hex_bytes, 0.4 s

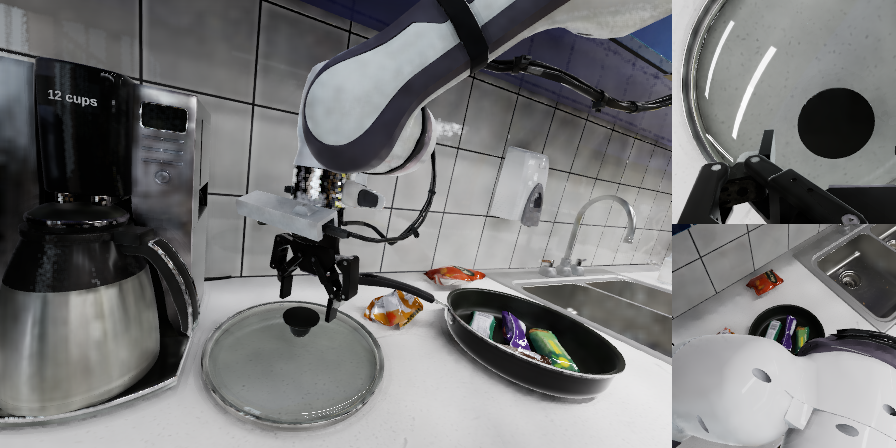R -16 220 386, 0 100 0, -83 0 55, 87. Camera 297, 3 20 98, 99 -14 0

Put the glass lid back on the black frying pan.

80480080F800800800001
